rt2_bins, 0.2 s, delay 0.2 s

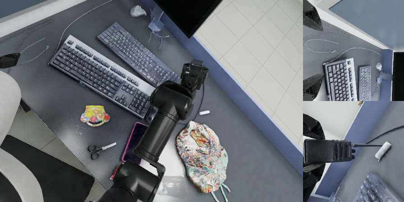R 740 -387 168, 90 -11 -42, -8 90 -42, 51. L 380 229 173, 81 -12 -58, -14 -99 0, 92. Camera 113 -159 848, 46 -15 -88, 39 -85 35

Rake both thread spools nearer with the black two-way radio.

0 127 127 129 128 128 128 226 128 128 128 128 128 128 0
